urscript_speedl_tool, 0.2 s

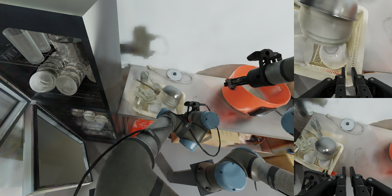R 442 394 380, -11 87 49, 98 1 21, 12. L 307 707 348, -2 87 48, 100 3 0, 17. Camera 838, 8 82 56, 99 -10 0

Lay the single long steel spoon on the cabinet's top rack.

speedl(in_tool([0.000, 0.000, 0.000, 0.00, 0.00, 0.00]), a=5) # right
rq_move(219) # right
speedl(in_tool([0.024, 0.000, 0.049, 0.00, 0.00, 0.00]), a=5) # left
rq_move(206) # left
